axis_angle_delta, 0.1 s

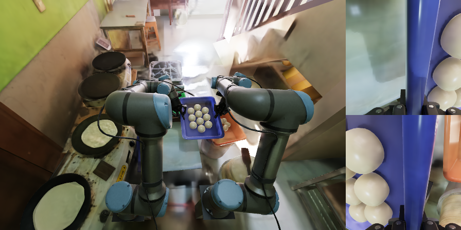R 516 -323 206, -45 39 -80, 4 -89 -46, 17. L 509 -74 206, -43 -40 -81, 1 -90 44, 18. Camera -122 0 1053, 62 -1 -79, -2 -100 -1

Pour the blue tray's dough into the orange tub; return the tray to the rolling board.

right position: 0.8 -1.0 -0.2; rotation: 0.09 -0.83 0.55 0.9; gripper: 0.0
left position: 0.7 -1.0 -0.3; rotation: -0.05 -0.71 0.70 0.7; gripper: 0.0
